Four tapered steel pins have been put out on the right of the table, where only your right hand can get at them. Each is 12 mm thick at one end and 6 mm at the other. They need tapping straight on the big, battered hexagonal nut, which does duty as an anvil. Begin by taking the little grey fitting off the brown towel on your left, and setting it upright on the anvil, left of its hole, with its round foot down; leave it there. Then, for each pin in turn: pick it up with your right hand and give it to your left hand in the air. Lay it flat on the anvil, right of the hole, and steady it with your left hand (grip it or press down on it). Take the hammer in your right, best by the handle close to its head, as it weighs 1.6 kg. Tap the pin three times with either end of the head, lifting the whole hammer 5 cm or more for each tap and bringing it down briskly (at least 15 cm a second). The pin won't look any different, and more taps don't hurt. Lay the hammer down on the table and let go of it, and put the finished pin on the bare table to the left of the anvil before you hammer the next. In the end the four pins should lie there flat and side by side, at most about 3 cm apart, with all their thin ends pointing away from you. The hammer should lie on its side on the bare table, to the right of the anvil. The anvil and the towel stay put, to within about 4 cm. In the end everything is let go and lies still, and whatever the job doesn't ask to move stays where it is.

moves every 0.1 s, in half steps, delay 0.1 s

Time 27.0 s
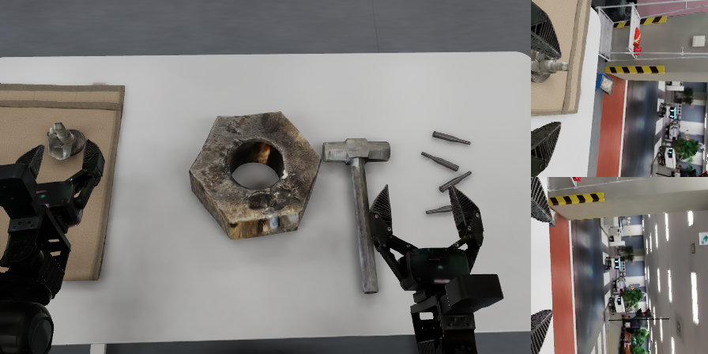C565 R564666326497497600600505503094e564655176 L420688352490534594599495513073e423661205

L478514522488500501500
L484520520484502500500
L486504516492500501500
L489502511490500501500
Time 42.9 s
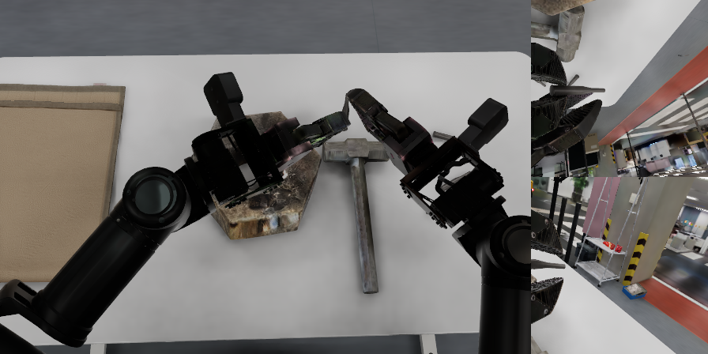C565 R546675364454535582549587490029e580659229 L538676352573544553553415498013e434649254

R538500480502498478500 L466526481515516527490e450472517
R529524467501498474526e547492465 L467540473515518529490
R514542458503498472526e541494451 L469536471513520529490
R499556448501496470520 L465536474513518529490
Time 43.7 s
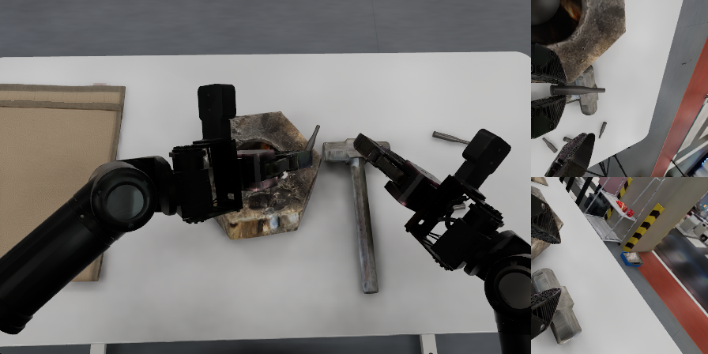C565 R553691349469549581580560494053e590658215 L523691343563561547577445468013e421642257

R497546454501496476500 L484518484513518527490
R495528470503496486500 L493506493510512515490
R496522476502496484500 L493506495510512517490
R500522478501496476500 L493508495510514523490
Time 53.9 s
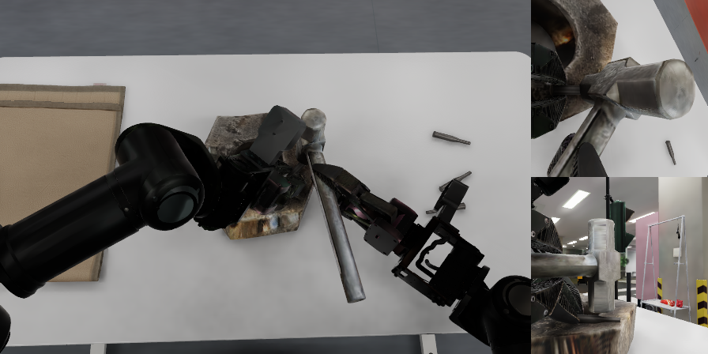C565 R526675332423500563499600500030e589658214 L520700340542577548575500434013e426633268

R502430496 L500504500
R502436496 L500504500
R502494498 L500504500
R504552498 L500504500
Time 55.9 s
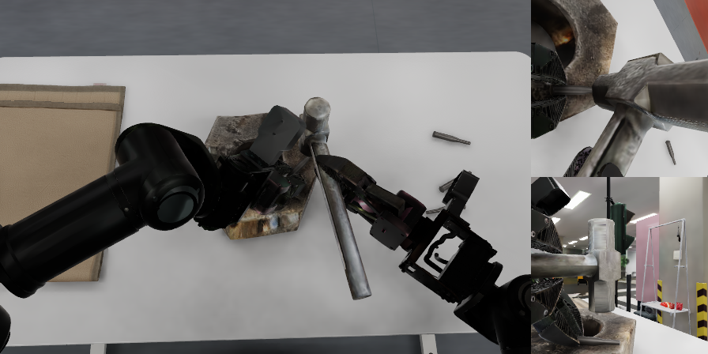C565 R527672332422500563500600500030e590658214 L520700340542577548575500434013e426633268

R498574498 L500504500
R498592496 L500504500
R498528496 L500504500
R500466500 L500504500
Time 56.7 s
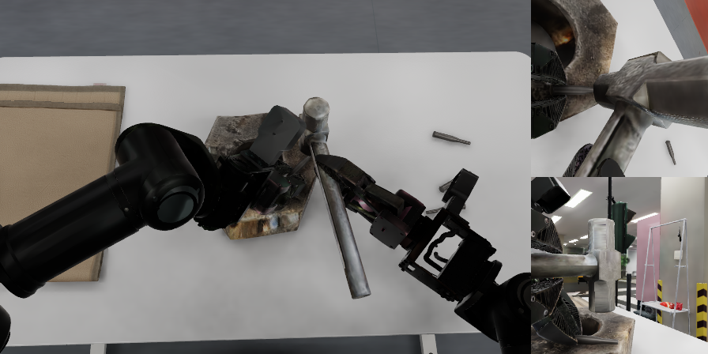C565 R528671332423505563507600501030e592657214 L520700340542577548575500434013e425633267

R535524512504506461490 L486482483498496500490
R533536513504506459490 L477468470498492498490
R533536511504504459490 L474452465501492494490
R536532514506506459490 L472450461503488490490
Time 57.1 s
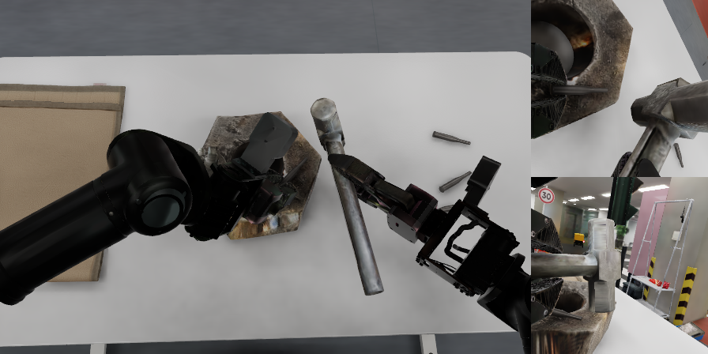C565 R535676335429525566537593504030e596655213 L513697332539579548579498438013e419635262

R538532516506506459490 L469458457503484490490
R536532516504506459490 L467468455501482488490
R536534516504506457490 L465470455501480488490
R534530519506506457490 L458476462501478488490
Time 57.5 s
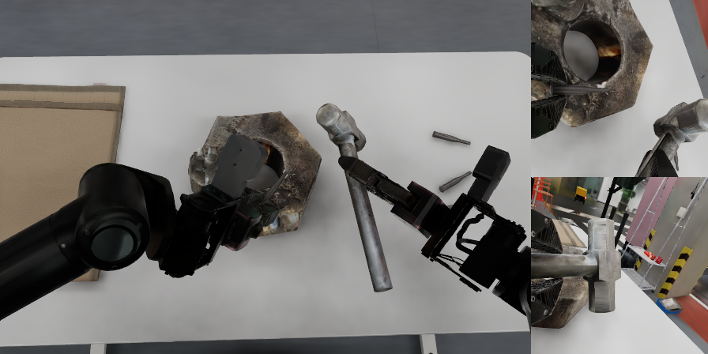C565 R541682337439539569559581505030e599654213 L505694323537578551585494448013e409637254

R536526518508506459490 L456480464499476486490
R538528518506506459490 L447484471499474486490
R538528520506508457490 L445486474499474486490
R541526522508508457490 L443490474499474486490e456500428
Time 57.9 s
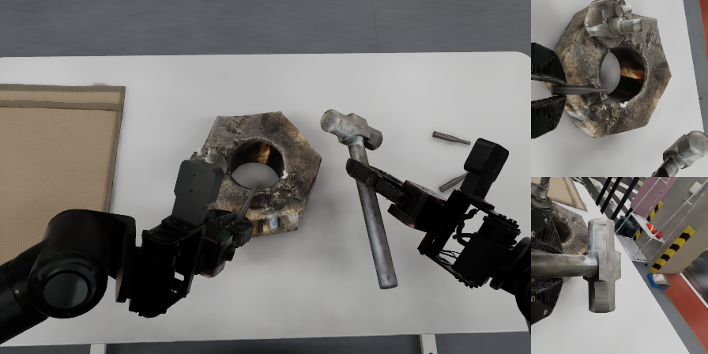C565 R547688340454552572579561506030e601652214 L494694315533577554592486463013e399638241

R539524522508506459490 L443492476501474486490e458496428
R541528522508508459490 L440496486501474488490
R541530522508508457490 L441500496499476488490
R532540517508508459490 L441506514499476490490
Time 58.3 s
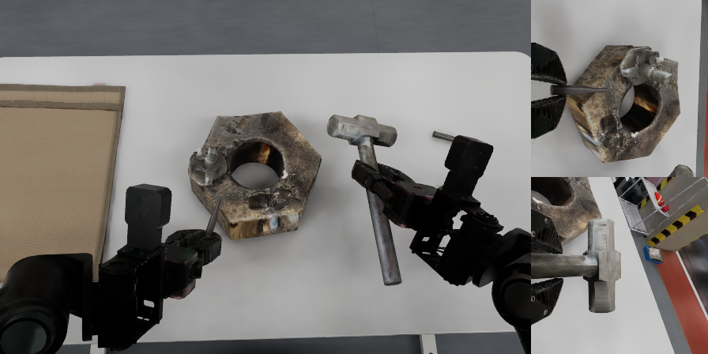C565 R553694342471559575593537506030e601652216 L481696310529576558596478480013e391636229

R528546513508508461490 L442510524501478490490
R521560510506508461490 L441514532501478490490
R519570508506508461490 L436518537501478492490
R517564506507508467490 L448522538501480492490
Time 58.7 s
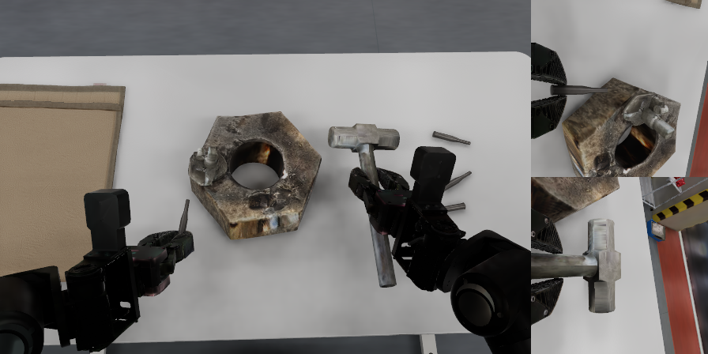C565 R554706344488561578599513505030e598654218 L469702313526576560596472494013e388634223

R517554504505506473490 L460528536501484494490
R519540508504506481490 L485536534502490496490
R523530510505506487490 L506540534504494498490
R523516512505506491490 L517532524
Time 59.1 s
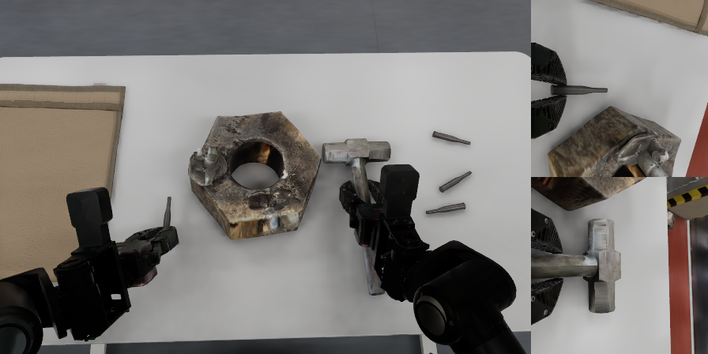C565 R553716343495562579600503505030e595656219 L465712317523576560596470501013e389636222

R523510510505506493490 L514522523
R523504508503506494525 L510508521
R525506505503504494525 L508500519
R524506501501504492523 L503498512502498498514e510510495
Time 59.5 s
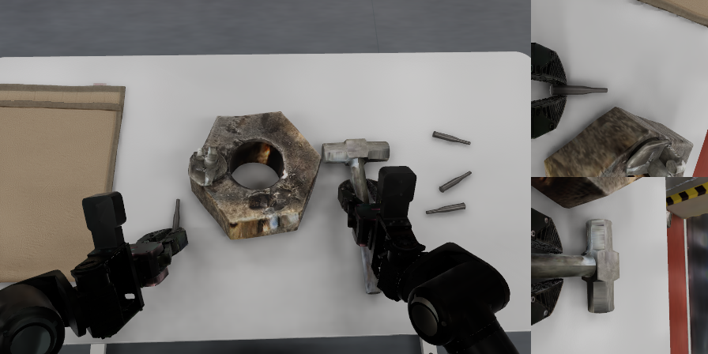C565 R553713346494558581600504504044e594656219 L467716319523575561595470501013e393640223

R527528487495504490510 L501496508502498498506e506508495
R527528485495504490500 L497496506502498500505
R527526487497504490500 L494498505
R519512486497504492500 L490482503
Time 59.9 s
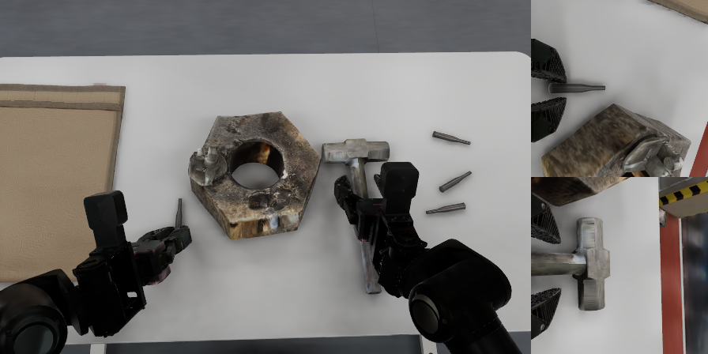C565 R555714346497559581600502503053e594656219 L468716319524575562595469501018e393640222

R509492487 L488466501
R503466492 L488442501
R507454493 L489422507
R508458495 L491426509
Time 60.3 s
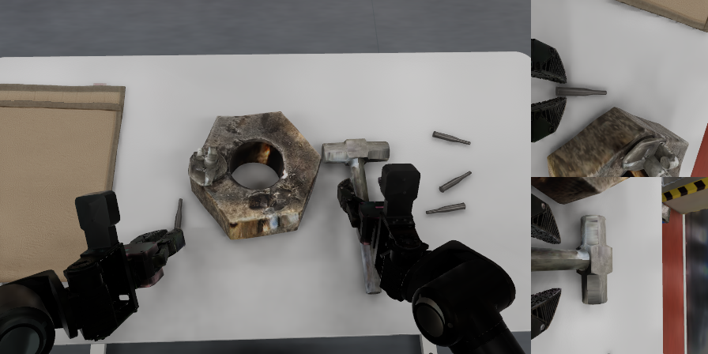C565 R556710344498560580600500502053e595655218 L465710316523577560595470502018e390637222

R506466495 L493436509
R508484495 L499458510
R506496497 L501474514
R506504497e493504495 L503482512
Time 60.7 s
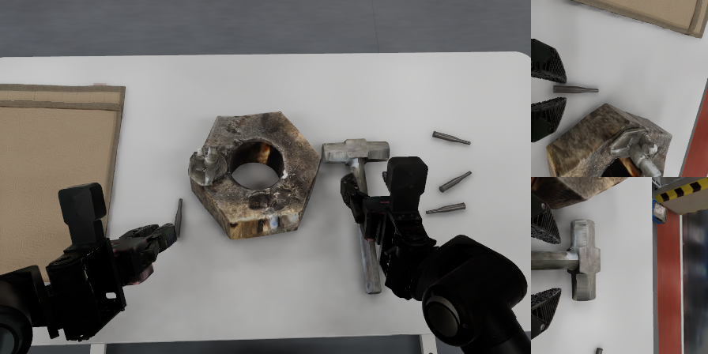C565 R556705343498559580600501502053e597655218 L464704316523576561595470502018e387633221

R506504497 L503482512
R504502498 L503482514
R504504498 L501488512
R504502500 L501490508
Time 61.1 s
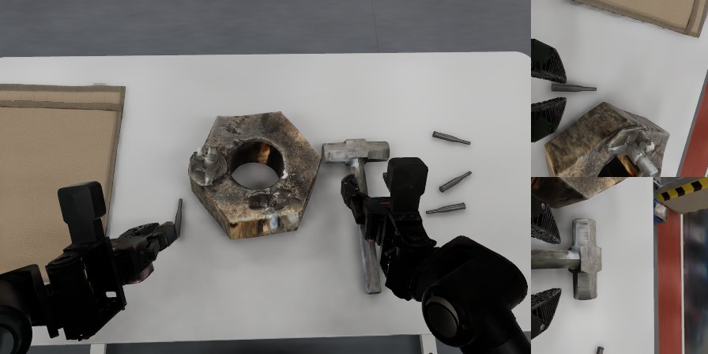C565 R556705343498559580600500502053e596655217 L464702317523575562595470502018e387633221

L500494504
L500496502
hold
hold
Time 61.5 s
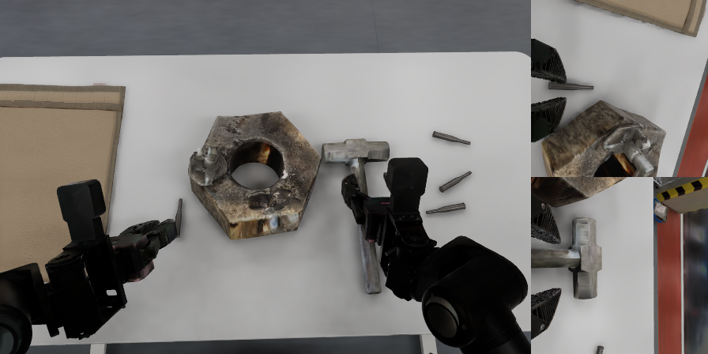C565 R556705343499559580600500502053e596655217 L464702317523575562595469502018e387633221

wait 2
R514500501498504502470 L500498500500500500510
R526498501498510502470 L500496500500502500510
R551494505498518500476 L500490498500502502508
R561494506496522502491 L501486494502502502500
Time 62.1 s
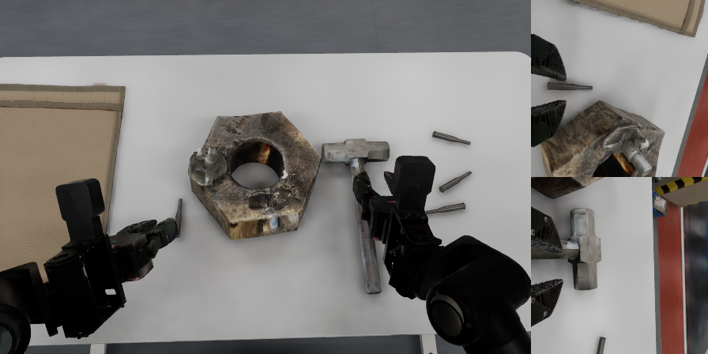C565 R562705343504561580600500495026e596655217 L464701318523575562595470501027e387633221

R571490509498524502500 L505482493502504502500
R571490509498524502500 L503482492502504504500
R569492507496524502500 L508482495502504504500
R569490509496524502500 L514482497504504504500
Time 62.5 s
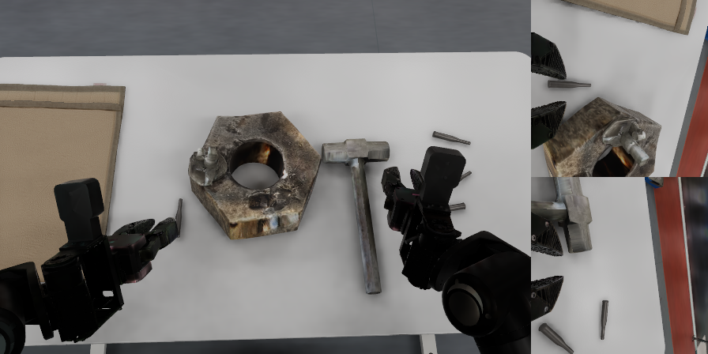C565 R576704344516563576598501478025e594656217 L465697316523574563596472499027e386632222

R570490513498526502500 L518484500504504504500
R570492513498526502500 L524488497
R567504509498524502500 L526490499502504504500
R568510511498524502500 L526490499504504504500
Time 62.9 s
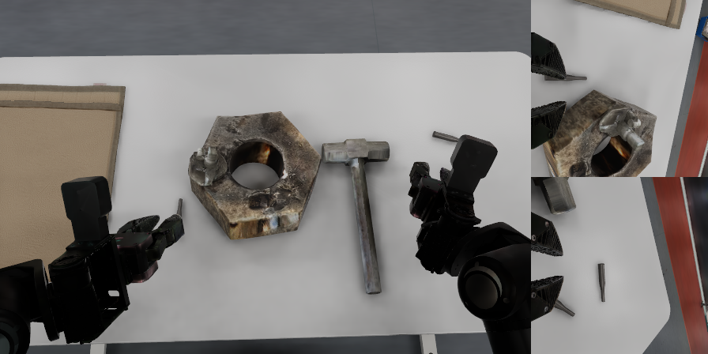C565 R590703346529564571592502461025e591657220 L468694317522573565597475496027e387633223

R551512507498526502500 L526490499504504504500
R535506508498526502500 L524492497
R519504506498524502500 L526490497502504504500
R517500506498524502500 L526490499502506504500
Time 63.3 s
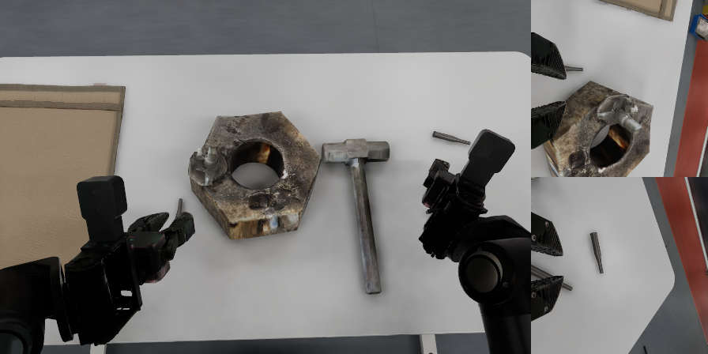C565 R598706346540566563584501445025e586659223 L472691317521572566597477494027e390636225

R511500505498524502500 L526488499502506504500
R511500505498524502500 L524488501
R509500505498524504500 L526488499502504504500
R511500507498522502500e493494529 L524490497504504504500
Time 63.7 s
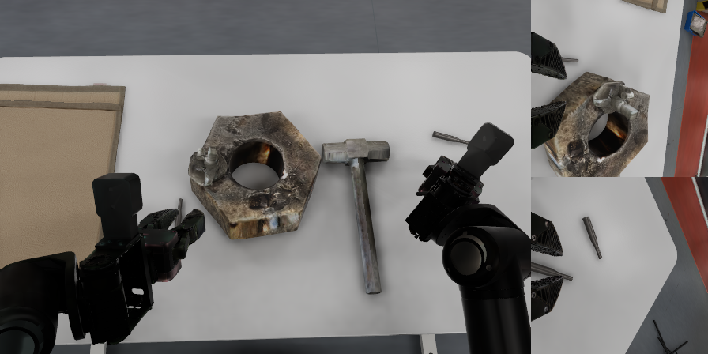C565 R601707346550569552571501430025e581659228 L477688318520571568598480491027e392638227

R507498507500514502500e510492521 L516494498
R505500506498512500500 L514498497
R506500503498516500500 L514496499500502502500
R503500506500514502500 L516498498
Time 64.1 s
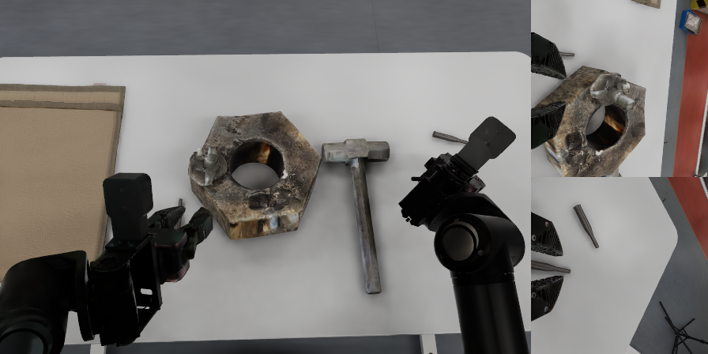C565 R603707346555569546564501423025e579659232 L479687318520570568598481490027e394639229

R506500503498518502500e495494525 L514496499502504502500
R512500503498522502500e493490533 L512498497
R507498507500516500500 L512498497
R503500506498512500500 L510500497
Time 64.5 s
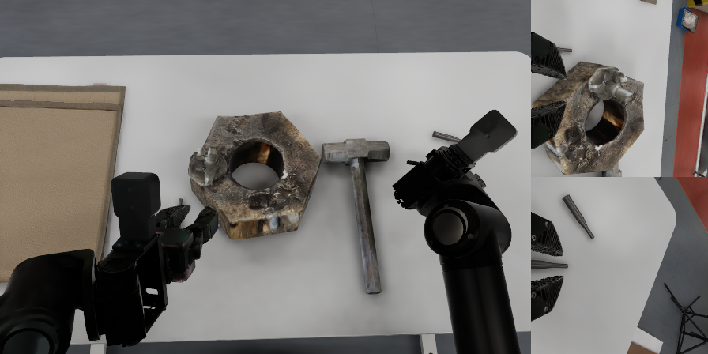C565 R605708346560570538553500415025e577658237 L481686318521569569598482489027e395640230

R498500504498506500500 L506500497
R499496506 L504502498
L504502498
L502504496
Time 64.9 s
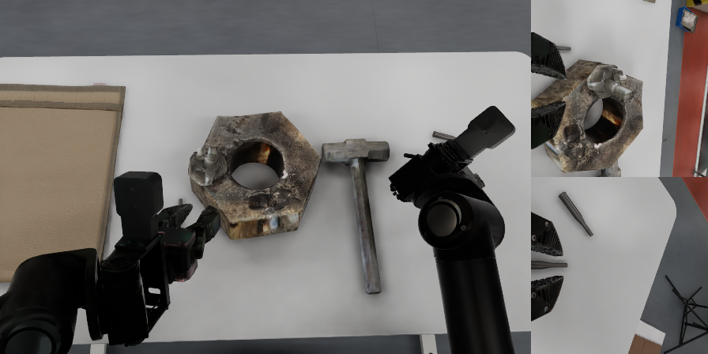C565 R605708347561571536551499414025e576657239 L481686318521569569598482488027e395640230

L502504496
L502504496
L502504498
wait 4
R502512502
R504524504
R506536503
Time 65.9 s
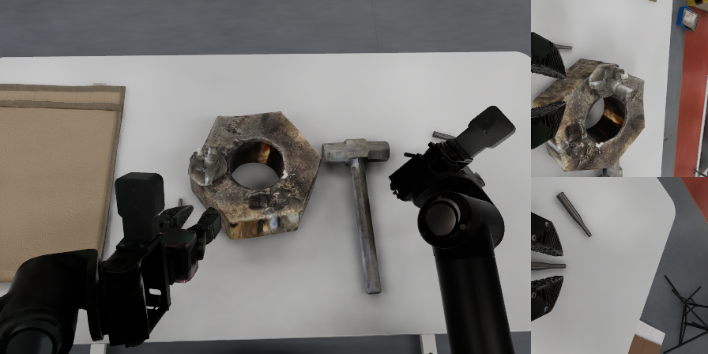C565 R605710347561571536551500414025e576657239 L482686318521570569598482488027e395640230

R509540505
R509536505e515494506
R506530503e517492508
R506518503
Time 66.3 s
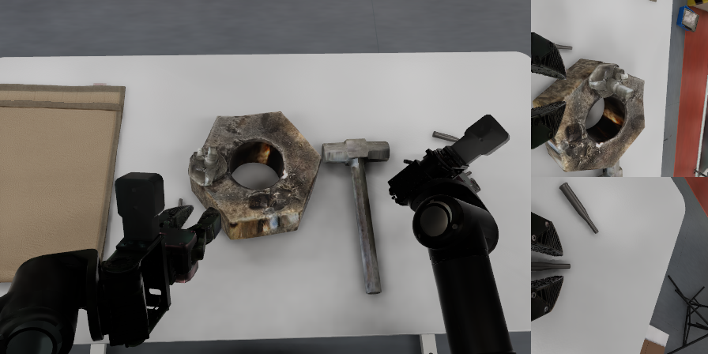C565 R607717348561571536551500414025e576657241 L482686318521570569598482488027e395640230

R502514504
R502510500500500502475
R500510496500500502475
R497512494498500502482e514496499
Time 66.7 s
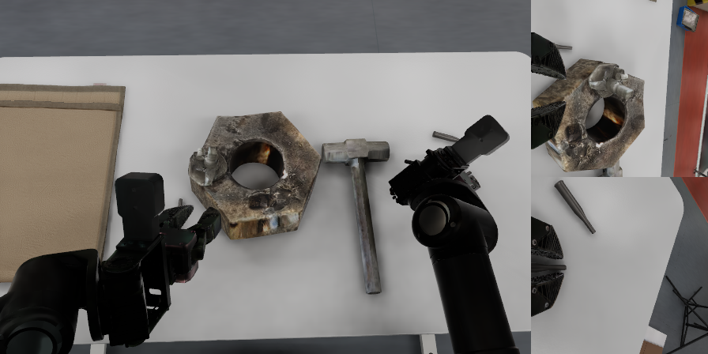C565 R608717349561570536550501414008e578656241 L482686318521570569598482488027e395640230

R497512494498498500492e514496501
R491500495500494504492
R486488497503492510492
R474468503510486517492 L511498505500500496500
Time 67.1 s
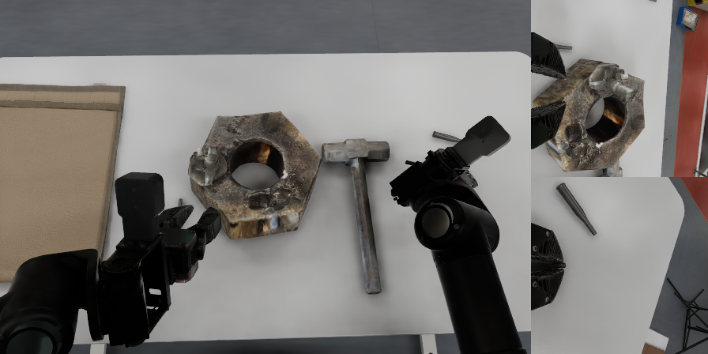C565 R606716349558572539553503415008e581656239 L482686318521570569598482488027e396641230

R467450512516482520492 L521496512499502492500
R457452513518480522492 L541494524498502484500
R447460514518482522492 L552490535498500478500
R443466514518482522492 L556490538495500474500
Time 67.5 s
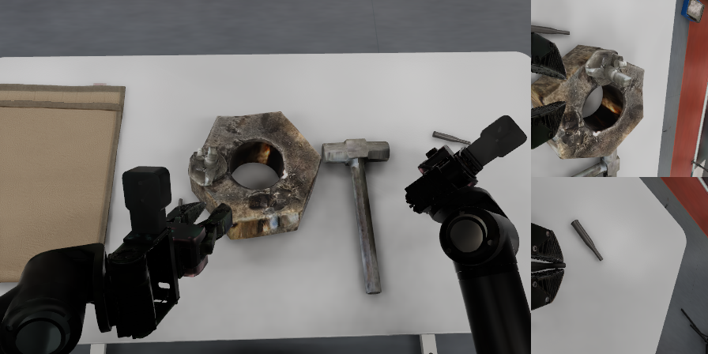C565 R596708352540574554561522424008e585657233 L490686321529568567595472487027e399643232

R443466514516480522492e523498473 L553488541495500474500
R445466514516480522492e526496477 L553488541497500474500
R443464516518480522492 L555488541497500474500
R439466512516482522492 L552492539496500476500
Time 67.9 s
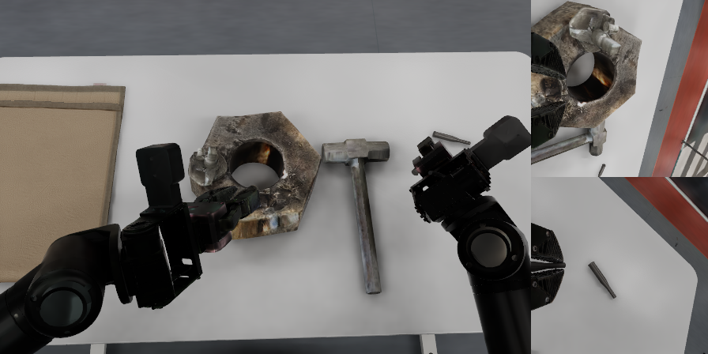C565 R583701355518572567566542437008e588657228 L502685328543564564588454487027e406647236

R445464512516482522492 L551492543497500476500
R443464514516480522492 L551492545497500474500
R445466514516482522492 L551494545495500474500
R443464514518482522492 L549494547496500476500
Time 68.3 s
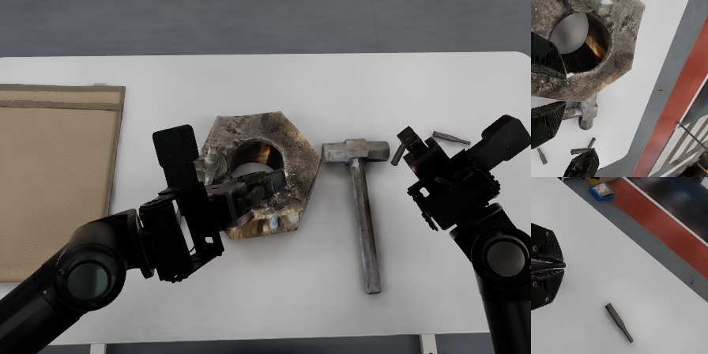C565 R571694358497565576565559452008e589657226 L514684335555557561578439487027e413650240

R441466514516482522492 L549496547497500476500
R443466512516482522492 L547494545497500476500e548512519
R445464514516482522492 L547492543496500476500
R447462514516482522492 L543480544495500474500
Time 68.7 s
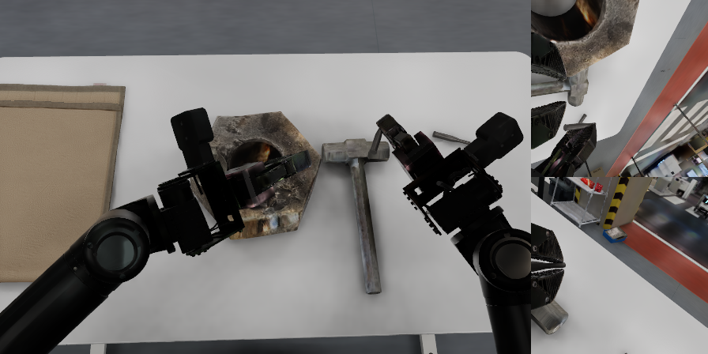C565 R558687361477553582559574469008e590657225 L525683343565548559566426488027e422652244

R453464513514484521492 L536474540496502476500
R475474509509490513492 L521480528499500486500
R471470509509488513492 L521472528499500486500
R459458512514484517492 L533458531496500478500
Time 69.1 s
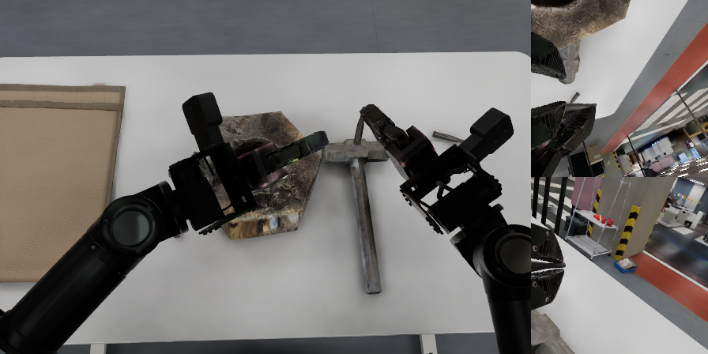C565 R549681363462542582552583481008e590657227 L532679348572540557555417489027e428652248

R463460512512488515492 L527458531498500480500
R473472507509490511492 L519470524499500486500
R482486504505494508492 L505486514499500494500
R496496502 L501490508
